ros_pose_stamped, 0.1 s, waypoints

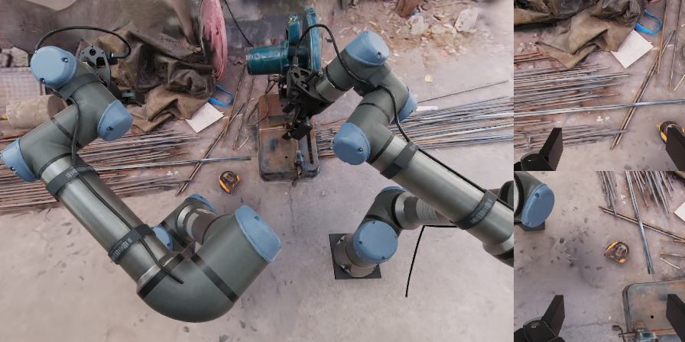R 292 -61 529, 3 49 -87, 100 -8 -1, 87. L 373 400 536, 46 0 -89, 0 -100 0, 88. Camera -196 35 1200, 46 -2 -89, -3 -100 1
right_pose: {position: {x: 0.2916, y: -0.0614, z: 0.5293}, orientation: {x: -0.713, y: -0.654, z: -0.184, w: 0.175}}
right_gripper: {position: 0.0869}
left_pose: {position: {x: 0.3729, y: 0.3996, z: 0.5359}, orientation: {x: -0.971, y: 0.000, z: -0.239, w: 0.001}}
left_gripper: {position: 0.0876}

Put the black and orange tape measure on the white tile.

right_pose: {position: {x: 0.2801, y: -0.0454, z: 0.5303}, orientation: {x: -0.683, y: -0.683, z: -0.184, w: 0.183}}
